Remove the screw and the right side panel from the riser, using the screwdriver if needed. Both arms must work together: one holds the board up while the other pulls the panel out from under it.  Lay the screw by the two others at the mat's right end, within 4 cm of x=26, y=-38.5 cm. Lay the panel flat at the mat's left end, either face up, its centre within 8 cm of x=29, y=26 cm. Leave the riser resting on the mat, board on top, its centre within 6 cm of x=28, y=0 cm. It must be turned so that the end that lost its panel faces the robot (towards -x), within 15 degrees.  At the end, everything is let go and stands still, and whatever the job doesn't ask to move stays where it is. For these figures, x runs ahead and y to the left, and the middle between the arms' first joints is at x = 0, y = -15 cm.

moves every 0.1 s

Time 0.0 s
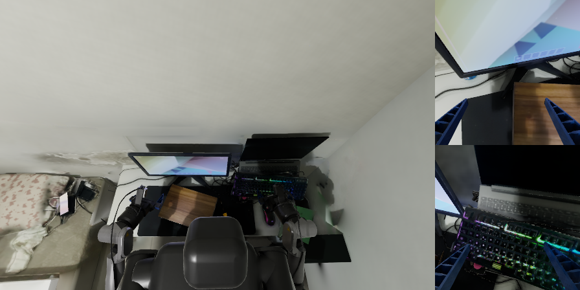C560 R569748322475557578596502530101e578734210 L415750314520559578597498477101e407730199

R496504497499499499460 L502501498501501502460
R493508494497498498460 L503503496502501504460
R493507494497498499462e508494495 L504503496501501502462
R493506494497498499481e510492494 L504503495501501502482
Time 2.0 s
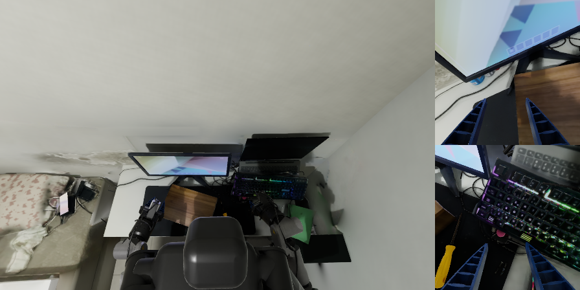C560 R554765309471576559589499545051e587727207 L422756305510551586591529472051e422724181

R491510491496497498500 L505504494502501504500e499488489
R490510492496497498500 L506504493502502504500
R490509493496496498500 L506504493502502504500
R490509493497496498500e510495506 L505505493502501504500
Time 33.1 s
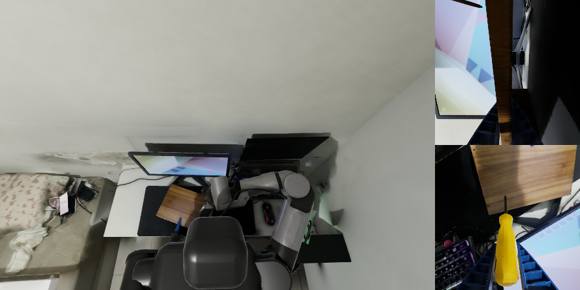C560 R494741308482597519418475551026e569657297 L448790287512499599500600501011e421733193

R498499500492546510490 L496502501
R497499500492546510490e500509502 L496503501
R498499501492546510490e501510502 L496503501
R497499500493536509490 L496502501
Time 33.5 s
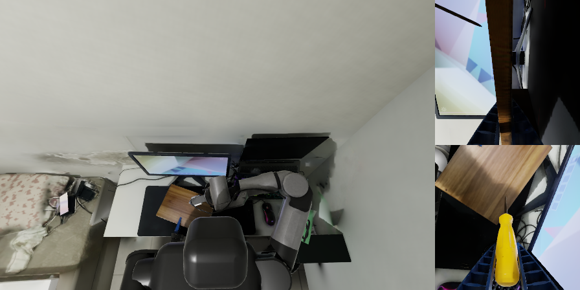C560 R494741308483597519466476591026e569659297 L448790287512499599500600501011e421733193

R498499501495526506490 L496502501
R499500500497514506490 L496503501
R499502498499505506490 L496503501
R502505497498504509490 L496502501
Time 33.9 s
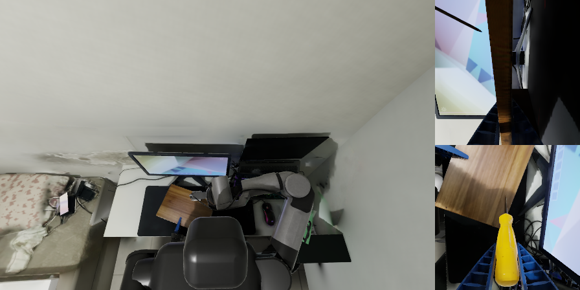C560 R494742307478596518492480598026e572661297 L448790287512499599500600501011e421733193

R503508495497506512490 L496502501
R506510494497508514490 L496503501
R506510492496507514490 L496503501
R506509493497505511490 L496502501
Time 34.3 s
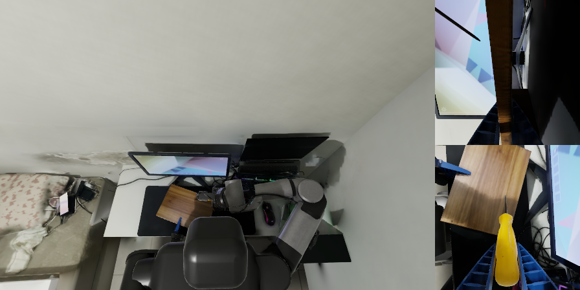C560 R496745305462591517504483599026e585667292 L448790287512499599500600501011e421733193

R506509494497506511490 L496502501
R506510493496507514490 L496503501
R506509494497506512490 L496503501
R507510493497506511490 L496502501
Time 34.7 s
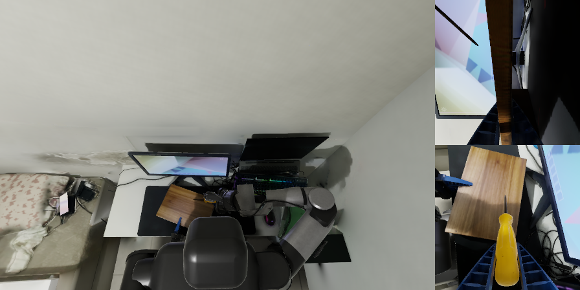C560 R497748303450585517513488598026e594671285 L448790287512499599500600501011e421733193

R505510492496507513490 L496502501
R507510493496506511490 L496503501
R507510493498506510490 L496503501
R506510493499508511490 L496502501
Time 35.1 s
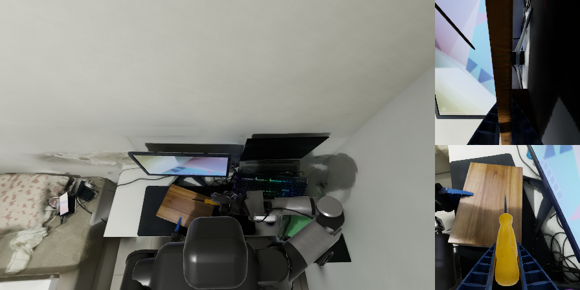C560 R499752301438576519522494597026e603675277 L448790287512499599500600501011e421733193

R506510491498507511490 L496502501
R506510492500507510490 L496503501
R507511493502508509490 L496503501
R506511490501508510490 L496502501
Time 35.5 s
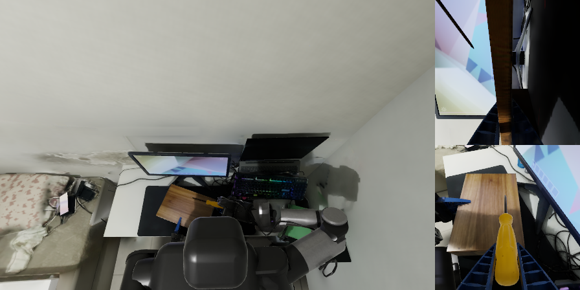C560 R501756299430565528535497594026e610684265 L448790287512499599500600501011e421733193

R506512490501509509490 L496502501
R507513491502510509490 L496503501
R506512489503509509490e507536449 L496503501
R505509492501506506490e504526461 L496503501
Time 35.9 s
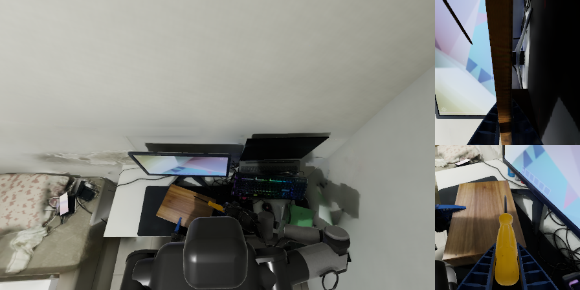C560 R504761296427555539546497589026e613696249 L448790287512499599500600501011e421733193

R505509493500507506490 L496502501
R505508495503508507490 L496502501
R507512492503510509490 L496503501
R506509495501508506490 L496503501
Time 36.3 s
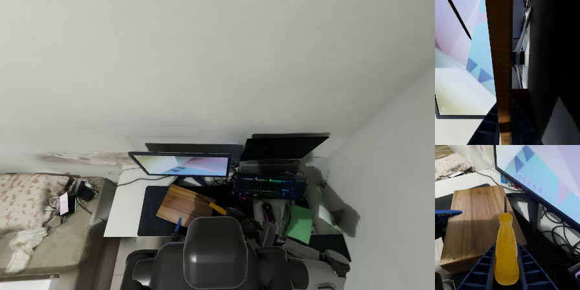C560 R506764294426547549554498584026e610707228 L448790287512499599500600501011e421733193

R507509495501508505490 L496502501
R506507495504509505490 L496502501
R508512492503511506490 L496503501
R506508494501508505490 L496503501
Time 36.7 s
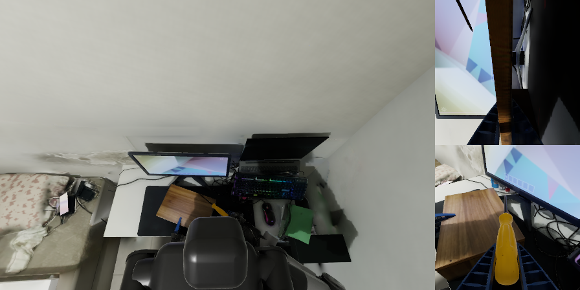C560 R507767292429540558563498578026e604713212 L448790287512499599500600501011e421733193

R506508495501508504490 L496502501
R506507495504509504490 L496502501
R508511493503511504490 L496503501
R507508495502509503490 L496503501
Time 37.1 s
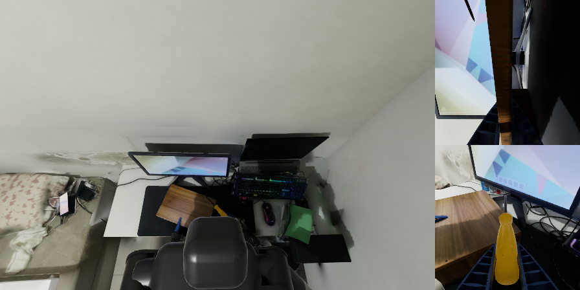C560 R510771289436534569573499568026e593715197 L448790287512499599500600501011e421733193

R507508495502509503490 L496502501
R507509495503510503490 L496502501
R508511493503510502490 L496503501
R507509494502509502490e481501486 L496503501
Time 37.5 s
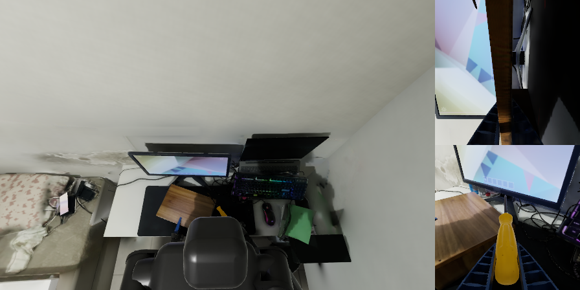C560 R513775287444529578581499558026e583716188 L448790287512499599500600501011e421733193

R507510495501509502490e485502491 L496502501
R505512495501508502490 L496502501
R505512496501508501490 L496503501
R506512496501508501490 L496503501
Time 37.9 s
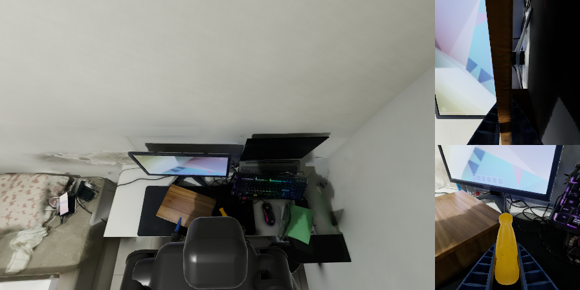C560 R515780285453527584587501549026e576717185 L448790287512499599500600501011e421733193

R505509497502507501490 L496502501
R504511497501506500490 L496502501
R504512498501505500490e498506504 L496503501
R504513498501504500490e501507507 L496503501
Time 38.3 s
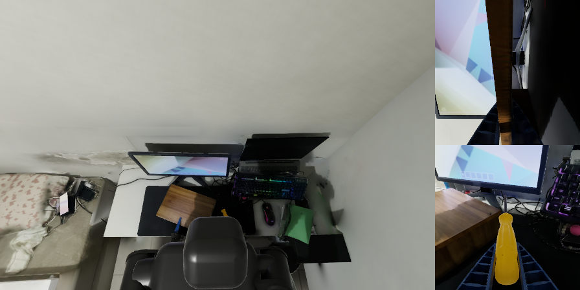C560 R517785284460526588591500541026e571719184 L448790287512499599500600501011e421733193

R501513498500503500490 L496502501
R502512499500504500490 L496502501
R503512499501505501490 L496503501
R502507500501503500490 L496503501
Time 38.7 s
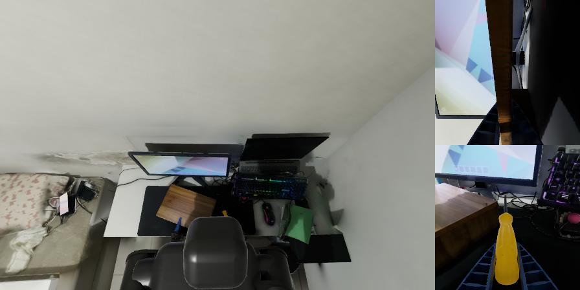C560 R518791283465526590593501536026e569722185 L448790287512499599500600501011e421733193

R500508500 L496502501
R501510501501501500490e501508508 L496502501
R501512501501502500490 L496503501
R500510501 L496503501
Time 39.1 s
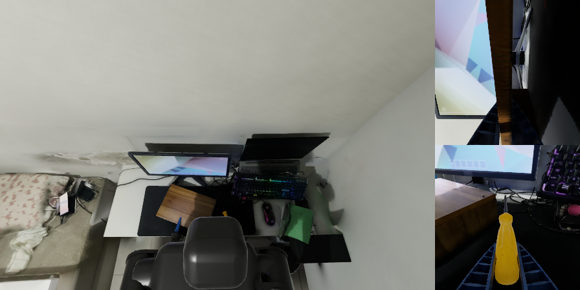C560 R518796283467527591594500534026e567724187 L448790287512499599500600501011e421733193

R500510500 L496502501
R500508500501501501490 L496502501
R500507501 L496503501
R500504501501501500490 L496503501
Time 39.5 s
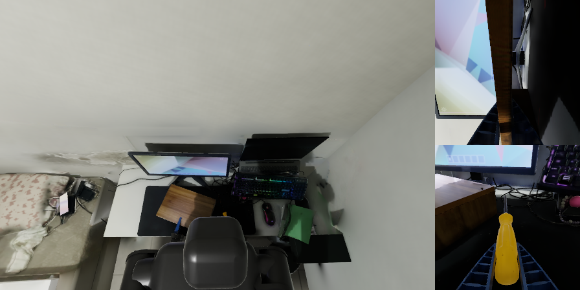C560 R518800282468526591594501533026e566726189 L448790287512499599500600501011e421733193

R500504502 L496502501
R500504502 L496502501
R501504502 L496503501
R500503501 L496503501
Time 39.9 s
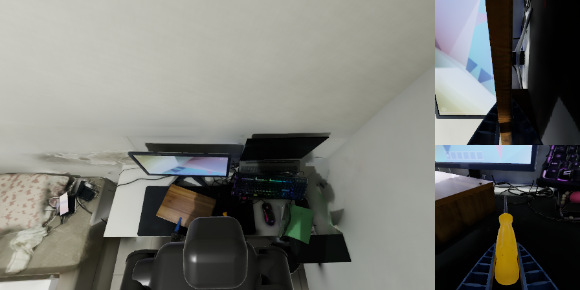C560 R518802282468527591595500533026e565728191 L448790287512499599500600501011e421733193

R500503501 L496502501
R499503501 L496502501
R500502502501501501490 L496503501
R499502502 L496503501
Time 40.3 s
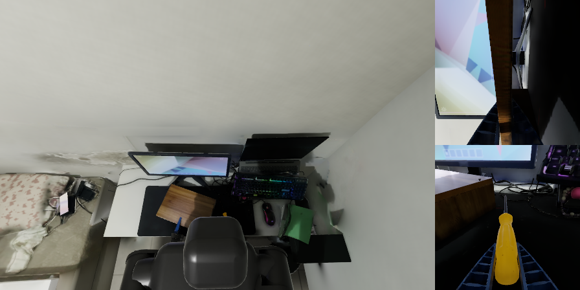C560 R518804282469526591595501532026e565729192 L448790287512499599500600501011e421733193

R500502501e504504507 L496502501
R500503501e505504508 L496502501
L496503501
R500501501 L496503501
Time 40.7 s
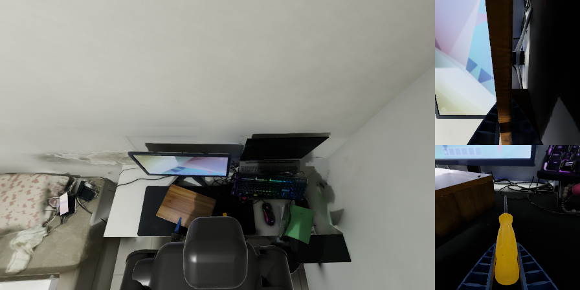C560 R518806282469526591595501532026e565731194 L448790287512499599500600501011e421733193

R501502501 L496502501
R501503502 L496502501
R500502502 L496503501
L496503501
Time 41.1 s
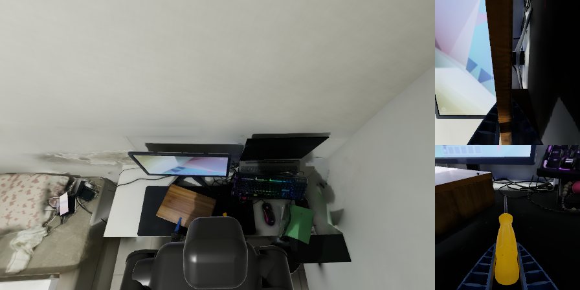C560 R518807282469526592595501532026e565731195 L448790287512499599500600501011e421733193

L496502501
L496502501
L496503501
L496503501
L496503501
L496502501
L496502501
L496503501
L496503501
R500500500500500499525 L496502501
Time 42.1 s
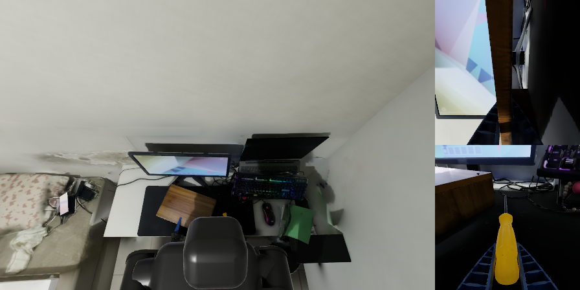C560 R518807282469525592595501532026e565732195 L448790287512499599500600501011e421733193

R500500500500500499525 L496502501
R500500500500500500521 L496503501
L496503501
L496503501
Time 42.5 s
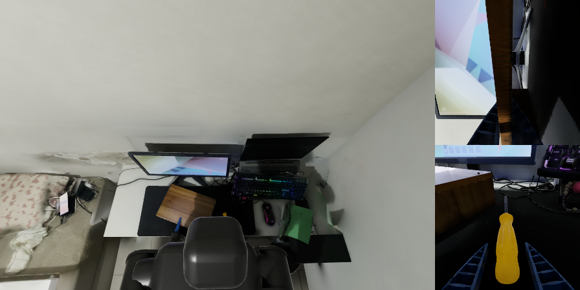C560 R518807282469526592595501532049e565731195 L448790287512499599500600501011e421733193

L496502501
L496502501
R500497502 L496503501
R499494504 L496503501
R497490505499499499500 L496502501
R496487506498498499500 L496502501
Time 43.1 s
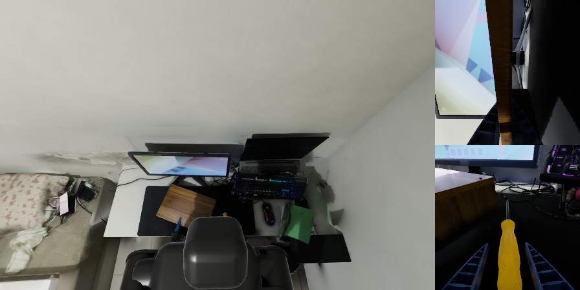C560 R516804284468526591594500533049e566730194 L448790287512499599500600501011e421733193

R494484509496495497500 L496503501
R493484510495493495500 L496503501
R493484511493490494500 L496502501
R492487510491487493500 L496502501
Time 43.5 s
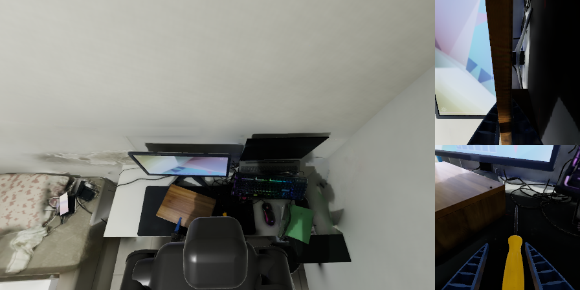C560 R512799288459538583589496546049e569727191 L448790287512499599500600501011e421733193

R493487511491486492500 L496503501
R492487511491486492500 L496503501
R492487512491486492500 L496502501
R491486514491485492500 L496502501
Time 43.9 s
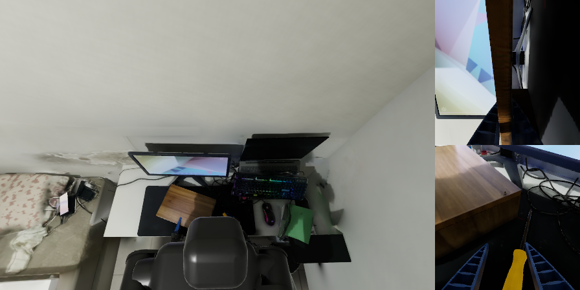C560 R509795291448555566576495564049e573727194 L448790287512499599500600501011e421733193

R491486514491485492500 L496503501
R491485515492485492500 L496503501
R491486515492485491500e504520540 L496502501
R490485515492485491500e503521548 L496502501
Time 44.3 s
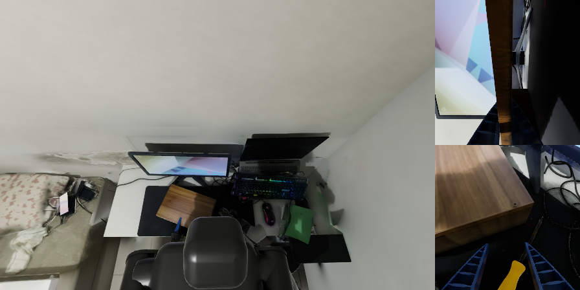C560 R505792295445570544560497580049e575734207 L448790287512499599500600501011e421733193

R489485516492489493500 L496503501
R490486516492491492500 L496503501
R490488514491497491470 L496502501
R489488513490502491470 L496502501
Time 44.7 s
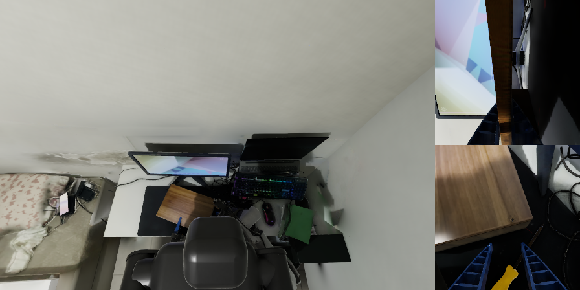C560 R503788299452583529554502584031e573740228 L448790287512499599500600501011e421733193

R489490510490506491481e483507549 L496503501
R490491510491510490500e507493569 L496503501
R492492509491510489500 L496502501
R496493509491508487500 L496502501
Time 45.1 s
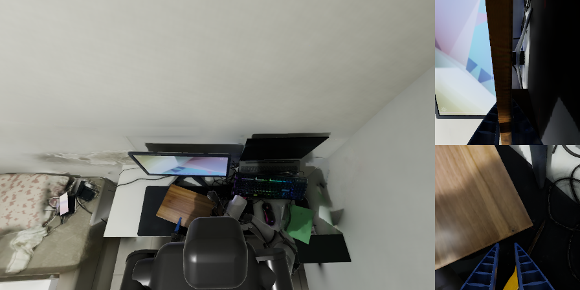C560 R498785301467592520568508573020e573735255 L448790287512499599500600501011e421733193

R498493513492508486500e505441601 L496503501
R498493514492509486500 L496503501
R498492515492510487500 L496502501
R496492512491511488500e468454548 L496502501
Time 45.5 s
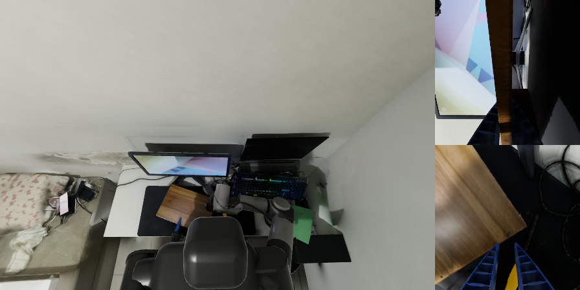C560 R497783304487599509580506560020e569716285 L448790287512499599500600501011e421733193

R495493510493509489500e469461536 L496503501
R496493511495507490500 L496503501
R497496506495505494500 L496502501
R498497504497504496500 L496502501
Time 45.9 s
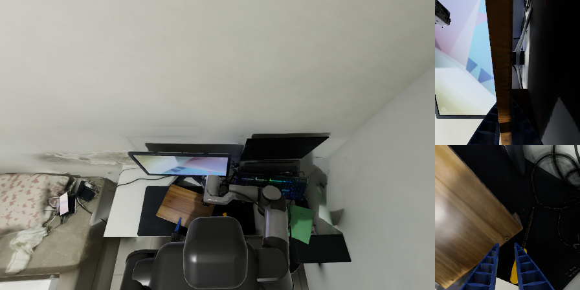C560 R496781307497600502585501552020e559706294 L448790287512499599500600501011e421733193

R500499500498502498500e494487507 L496503501
Re498490505 L496503501
R503501502 L496502501
R502501501 L496502501
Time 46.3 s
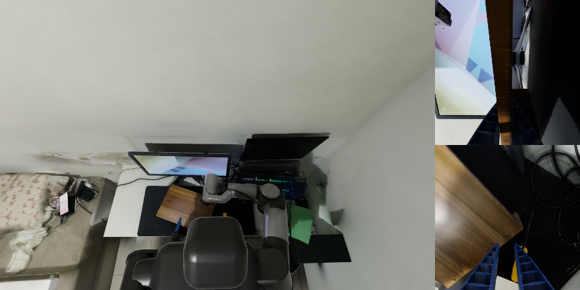C560 R495781307499600500586501551020e558703296 L448790287512499599500600501011e421733193

L496503501
L496503501
L496503501
L496502501
L496502501
L496503501
L496503501
R500501499 L496502501
R500503498 L496502501
R501504497 L496503501
R501504496e500485506 L496503501
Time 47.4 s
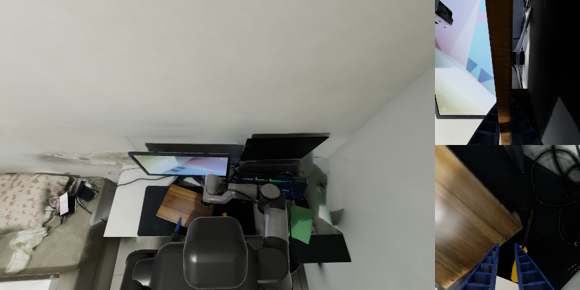C560 R496782306499600500586501550020e558702296 L448790287512499599500600501011e421733193

R501503497e499481508 L496502501
R503502502 L496502501
R501503501 L496503501
R500504500 L496503501
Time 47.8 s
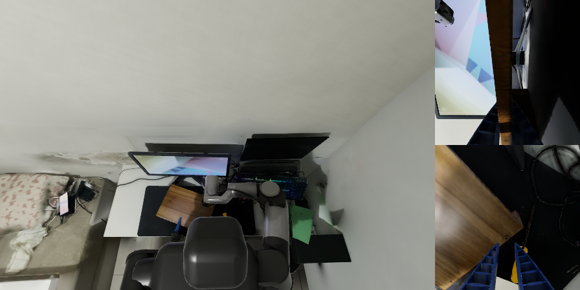C560 R496783306499600500586501551020e558698298 L448790287512499599500600501011e421733193

R499505500e496492503 L496503501
R499504499e496490504 L496502501
R501503502 L496502501
R500504501 L496503501
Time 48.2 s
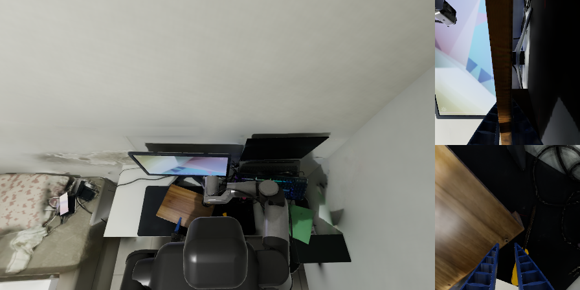C560 R496785306499600500586501551020e557696298 L448790287512499599500600501011e421733193

R500505500 L496503501
R499505498 L496502501
R499505498e496496502 L496502501
R498505499e496496502 L496503501
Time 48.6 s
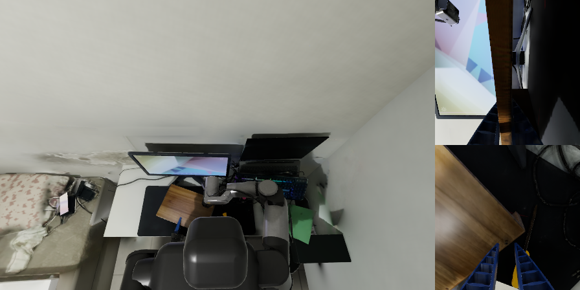C560 R496787306499600500586501550020e557696299 L448790287512499599500600501011e421733193

R499503501 L496503501
R499503499 L496502501
R499504499 L496502501
R499504499 L496503501
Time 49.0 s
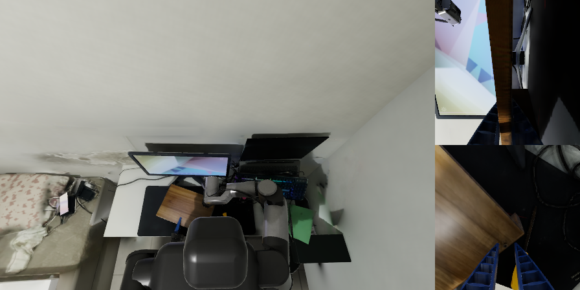C560 R497788306499600500586500550020e556696299 L448790287512499599500600501011e421733193

R498504499 L496503501
R498503498 L496502501
R499503498 L496502501
R499503499 L496503501
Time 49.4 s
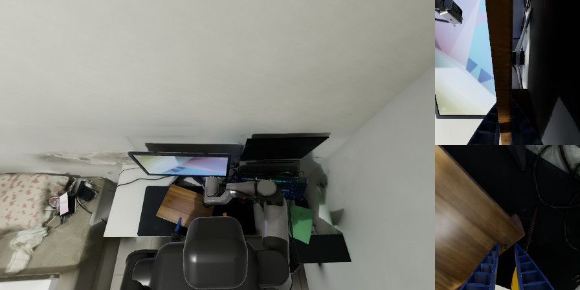C560 R497789306499600500586500550020e556696299 L448790287512499599500600501011e421733193

R499503499 L496503501
R498502499 L496503501
R500500500 L496502501
L496502501
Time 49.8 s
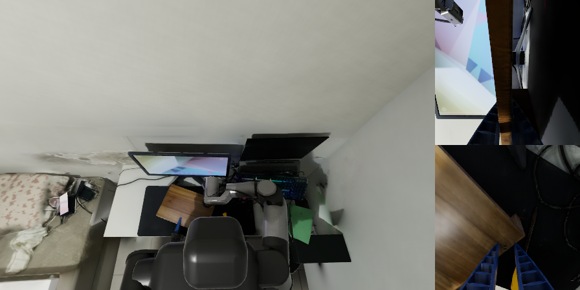C560 R497789306499600500586500551020e556697298 L448790287512499599500600501011e421733193

R500499500 L496503501
L496503501
L496502501
R498499498 L496502501
R497500497500501499500 L496503501
R498500498500501499480 L496503501
R498500499500499500480 L496502501
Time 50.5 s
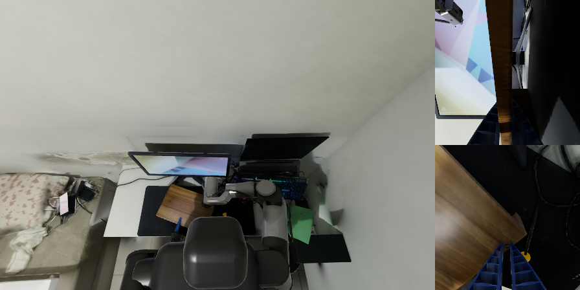C560 R496789306500600500587500550009e555697299 L448790287512499599500600501011e421733193

R500500500500499500491 L496502501
R500500500500500500494 L496503501
R500500500500500500494 L496503501
R500500500500500500494 L496502501
L496502501
L496503501
L496503501
L496502501
L496502501
L496503501
L496503501
L496503501
R500500500500490500494 L496502501
R500500500500479500494 L496502501
